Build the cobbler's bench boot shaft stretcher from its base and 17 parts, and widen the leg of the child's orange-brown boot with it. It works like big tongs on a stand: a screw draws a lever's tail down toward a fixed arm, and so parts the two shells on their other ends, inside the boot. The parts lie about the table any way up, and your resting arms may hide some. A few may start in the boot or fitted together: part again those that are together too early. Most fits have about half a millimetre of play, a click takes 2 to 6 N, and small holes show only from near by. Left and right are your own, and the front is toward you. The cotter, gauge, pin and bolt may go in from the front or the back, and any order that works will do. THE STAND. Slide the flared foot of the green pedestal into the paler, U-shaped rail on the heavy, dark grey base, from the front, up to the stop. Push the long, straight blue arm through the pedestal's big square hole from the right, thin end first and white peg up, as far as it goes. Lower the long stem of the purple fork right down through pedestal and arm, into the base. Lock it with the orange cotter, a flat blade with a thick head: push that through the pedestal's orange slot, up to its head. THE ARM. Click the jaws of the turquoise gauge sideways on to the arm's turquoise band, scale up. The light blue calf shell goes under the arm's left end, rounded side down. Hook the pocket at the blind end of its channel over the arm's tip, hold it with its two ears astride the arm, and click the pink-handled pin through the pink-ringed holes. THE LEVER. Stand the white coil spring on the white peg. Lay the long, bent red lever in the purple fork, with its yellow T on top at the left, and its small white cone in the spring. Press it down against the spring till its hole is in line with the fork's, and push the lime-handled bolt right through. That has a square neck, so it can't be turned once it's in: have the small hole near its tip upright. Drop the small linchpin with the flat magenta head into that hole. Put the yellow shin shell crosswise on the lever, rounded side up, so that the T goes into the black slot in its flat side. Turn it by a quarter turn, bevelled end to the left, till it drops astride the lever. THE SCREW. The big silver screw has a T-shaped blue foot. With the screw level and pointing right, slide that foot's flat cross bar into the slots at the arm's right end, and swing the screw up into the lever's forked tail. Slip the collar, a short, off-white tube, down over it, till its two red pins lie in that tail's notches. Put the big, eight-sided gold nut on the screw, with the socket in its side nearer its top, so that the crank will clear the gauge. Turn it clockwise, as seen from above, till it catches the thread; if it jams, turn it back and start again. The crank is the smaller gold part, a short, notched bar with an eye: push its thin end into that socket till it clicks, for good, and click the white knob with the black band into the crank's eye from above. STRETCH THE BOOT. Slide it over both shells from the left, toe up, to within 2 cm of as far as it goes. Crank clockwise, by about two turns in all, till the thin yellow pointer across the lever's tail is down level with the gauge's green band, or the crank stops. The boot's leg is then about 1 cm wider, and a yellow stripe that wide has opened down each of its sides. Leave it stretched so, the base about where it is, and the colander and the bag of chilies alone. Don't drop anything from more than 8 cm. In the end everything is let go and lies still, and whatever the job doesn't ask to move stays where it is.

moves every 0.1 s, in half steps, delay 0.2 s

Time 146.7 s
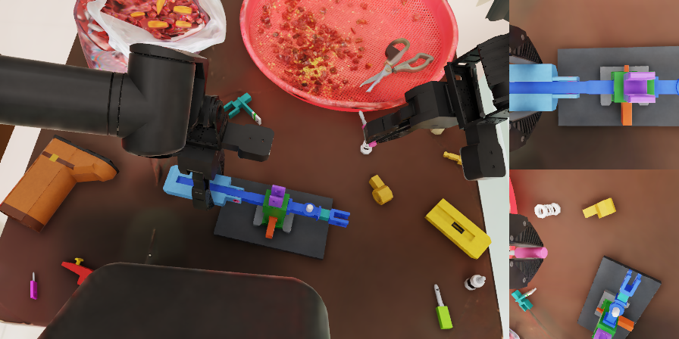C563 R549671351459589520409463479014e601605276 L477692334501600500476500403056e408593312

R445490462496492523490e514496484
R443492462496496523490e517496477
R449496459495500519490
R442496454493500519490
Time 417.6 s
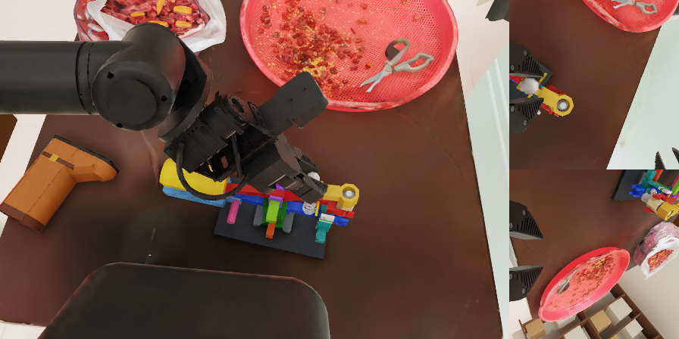C563 R613666313451542577539432562039e618588224 L522658323553583516536495407036e404592311

R450486514500478510500 L456442493502502502540
R448484514500478510500 L447472496505510507539
R444484515500478510500 L437504498508518513525
R446484515501478508500 L437516500506518515513
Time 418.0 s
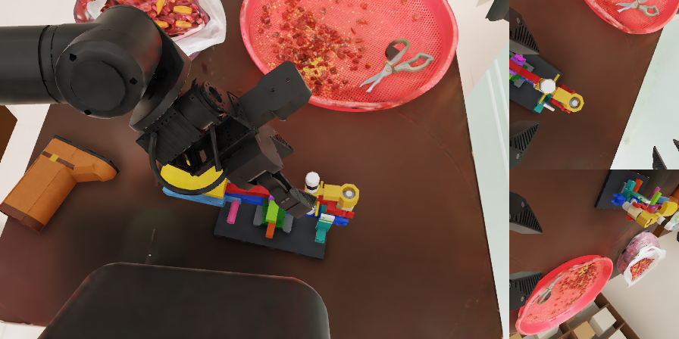C563 R605664314439539569535435567049e618592226 L514652321551585514533496406089e399588309

R442482515501476506500 L441518499506518515500e485508494
R436480516499474506500 L442520503507522517500e489512498
R444480517499478506500 L455518499502518514500
R442480517499478504500 L462512502502516512500
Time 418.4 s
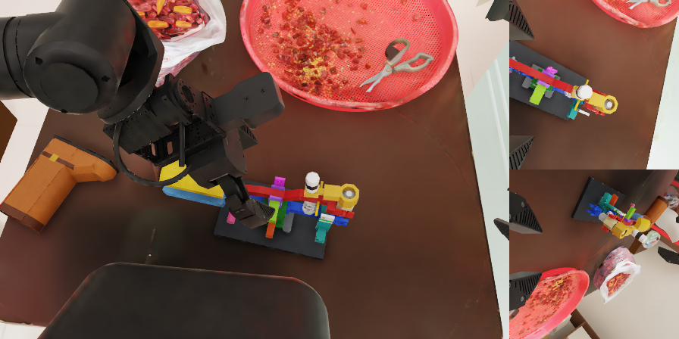C563 R595662315428537559527437573049e619596229 L502655321544589513522503402108e395587307

R434478516496476501500 L458514503504520515500
R436476518498478500500 L462512504504518514500
R436474518495480497500 L464512504502518514500
R432476519491478493500 L458512505502520516500e495472493
